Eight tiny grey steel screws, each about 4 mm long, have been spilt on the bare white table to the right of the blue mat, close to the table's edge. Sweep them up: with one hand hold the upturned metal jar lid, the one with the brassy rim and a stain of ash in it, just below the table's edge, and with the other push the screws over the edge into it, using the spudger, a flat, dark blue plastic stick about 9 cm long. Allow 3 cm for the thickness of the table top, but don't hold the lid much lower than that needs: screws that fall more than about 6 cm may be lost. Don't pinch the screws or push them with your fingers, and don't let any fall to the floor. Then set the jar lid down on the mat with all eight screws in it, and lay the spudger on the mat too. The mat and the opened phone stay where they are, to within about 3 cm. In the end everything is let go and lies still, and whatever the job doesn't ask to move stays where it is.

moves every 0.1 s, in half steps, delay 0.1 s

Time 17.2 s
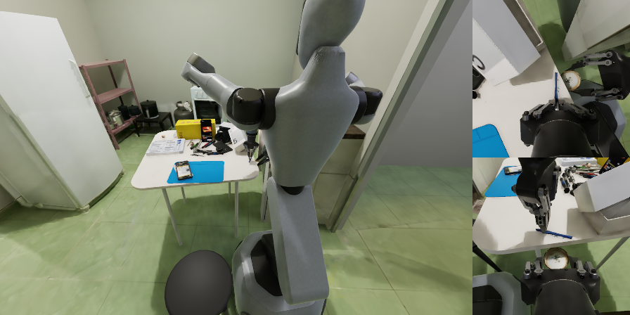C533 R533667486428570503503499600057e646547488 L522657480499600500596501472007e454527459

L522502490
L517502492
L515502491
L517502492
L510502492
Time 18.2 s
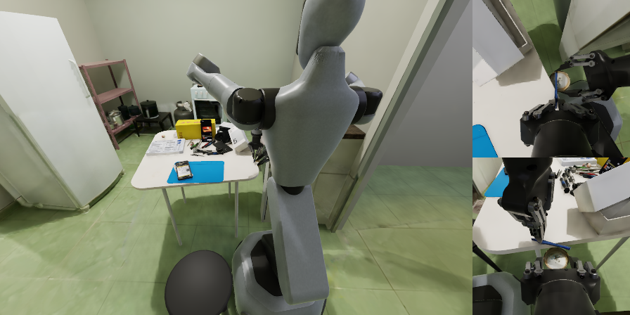C533 R533667486428570503503499600057e646547488 L529657478499600500596501472007e458528462

L506502494e495518501
L503502495
L500502496
L499502497
L500500500
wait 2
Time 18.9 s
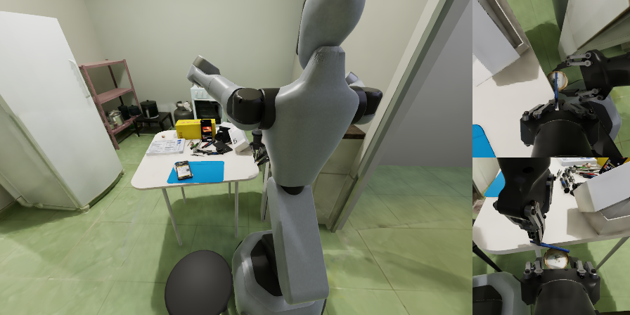C533 R533667486428570503503499600057e647547487 L530657478499600500596501471007e457529462

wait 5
R518500494 L485490498
R537500490 L470480496
R544492485 L449468492
R539480482 L438462490
R522450483 L424474475503484499494
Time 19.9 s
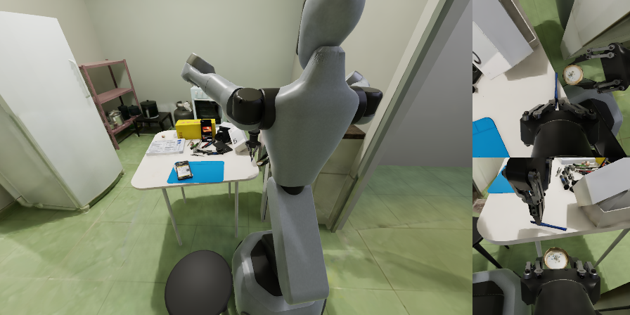C533 R541666485429570503504499600057e652544485 L520652476499600499596501472007e449527454

R509428482 L415488462503472499494
R493422481 L407498448500468500494
R486430480 L408498451500466500494
R452452471e492496505 L408498451500466500494e435504388
R420474465e461520525 L410498452500466500494e440510376
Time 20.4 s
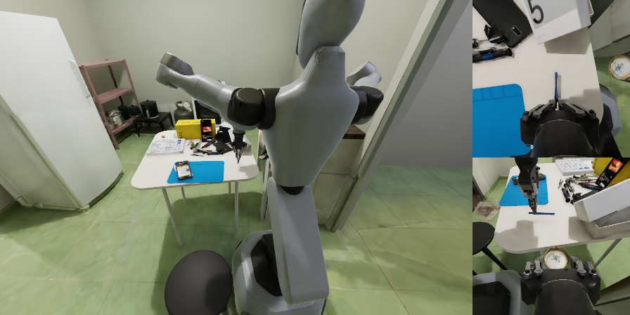C533 R539650482429570504505499600057e654537482 L498650465499600499600501500007e432528429

R394490452 L407498453500466500494
R388496450 L408498451501466498494
R384498448 L410498452503466499494
R385500454 L413498454503466499494
R385500454e401552528 L414500457501466498494
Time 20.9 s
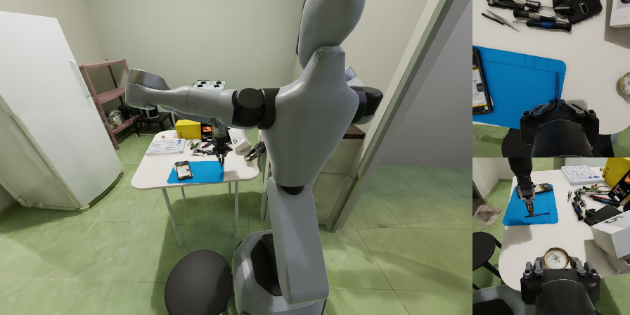C533 R512649471429570503504499600057e635544491 L473650453498600499596502529007e422540392

R386500456e400554521 L415500460501464498494
R384500455 L424500468503466499494
R383500457 L434498474504472498494
R385500458 L457506483503482499494e520510449
R387500459 L475516492502490501494e502476485
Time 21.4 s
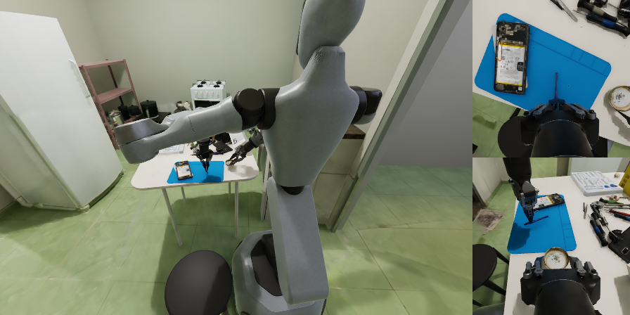C533 R484649460429570503503499600057e611556495 L456651444500600500585500552007e427562362

R408504467e420544489 L489522495
R430508473e448552485 L495524497
R464520490 L500520500
R484526492 L502514501e490466517
R497526498 L501506503e490462517
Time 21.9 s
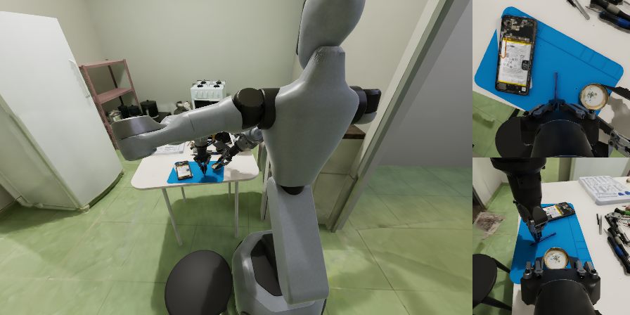C533 R469653456428570503503499600057e597565493 L455656443500600500585500553007e427558361

R499520495
R500510496
R500504496
hold
hold
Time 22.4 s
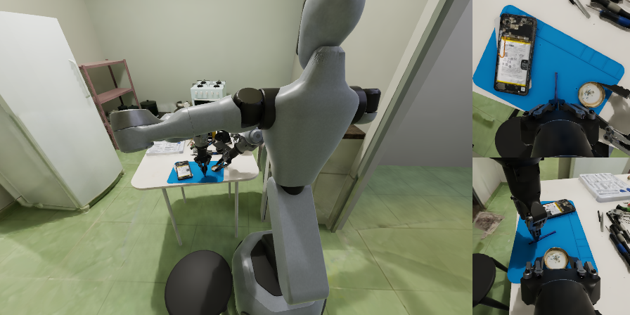C533 R469655455429570503503499600057e597568492 L455656443499600499585501553007e426554363

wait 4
R500500500500500500517 L500500500501500498514
R500500500500500500517 L500500500501500498514
R500500500500500500513 L498500499500500500511
hold
hold
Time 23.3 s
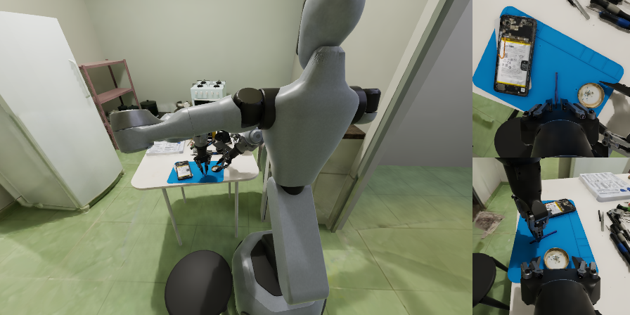C533 R469655455429570503503499600072e598568492 L455656444499600500585501553019e426555362

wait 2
R507492500 L500492500
R517484499 L500484500
R538462500 L503470499
R552444499e546444516 L502460501e501486494
R550442498e544440515 L502456504e500480496
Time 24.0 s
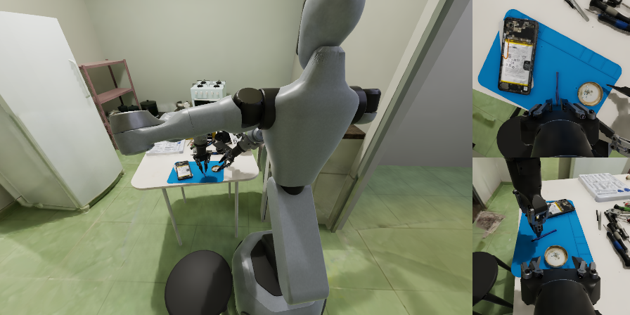C533 R476649455429570503504500600072e602565493 L454651444499600500585501553019e426555361

R545448495 L500458500
R528472496 L502474501
R508488498 L502492501
hold
hold
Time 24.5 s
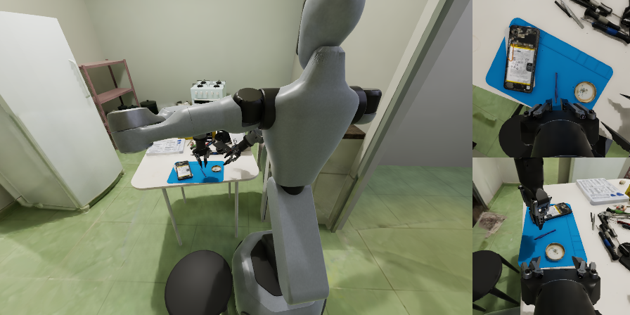C533 R481643455428570503503499600072e608558495 L454646444499600500585501553019e427553360

hold
hold
hold
hold
hold
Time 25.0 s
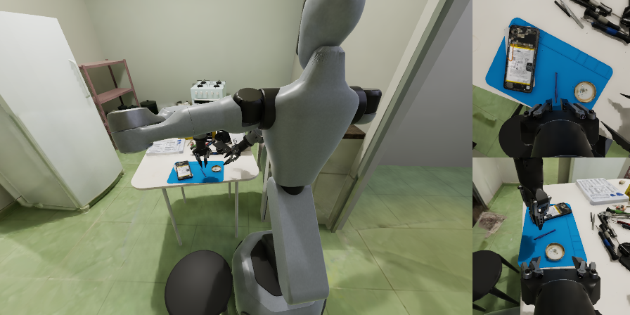C533 R481643455429570503503499600072e608558495 L454646444499600500585501553019e427553360

hold
hold
hold
hold
hold
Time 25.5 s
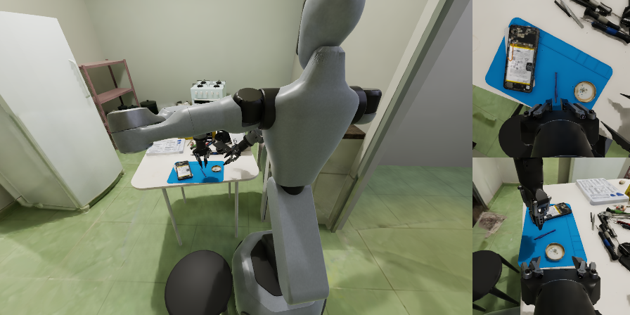C533 R481643455429570503503499600072e608558495 L454646444499600500585501553019e427553360

done
